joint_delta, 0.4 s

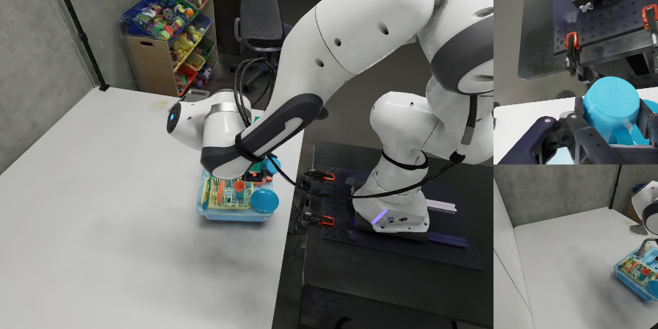R joints 71 22 -59 -129 1 99 19, 345 24 295, -59 -37 -72, 4 87 -48, 53. Camera 300 543 908, 14 -63 -76, -98 -22 0

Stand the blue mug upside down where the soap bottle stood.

R440455478483462480397461
